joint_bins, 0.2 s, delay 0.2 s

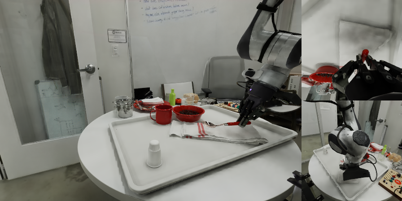R joints -22 17 5 -145 63 152 -133, 434 -80 59, 21 40 -89, -85 53 4, 16. Camera 124 483 300, 86 -45 -25, -47 -88 -3

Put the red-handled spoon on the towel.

127 132 129 130 131 129 121 0
